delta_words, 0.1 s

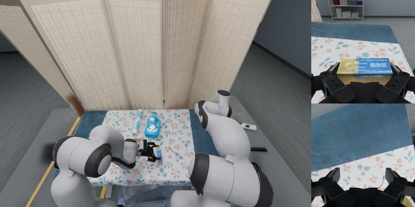R 362 810 554, 0 100 0, -35 0 -94, 85. L 5 984 451, 91 41 8, 9 0 -100, 85. Camera 1110, -2 71 71, 100 3 0

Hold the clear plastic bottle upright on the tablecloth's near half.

L left 1 up 38 near 2 tipaway 0 open 1
